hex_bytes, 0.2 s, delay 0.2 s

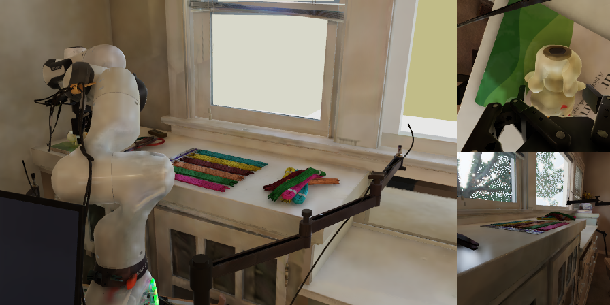R -545 485 1592, 0 100 0, 6 0 100, 79. Camera 513, 0 32 95, 100 -1 0

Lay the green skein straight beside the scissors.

800800800800800800183
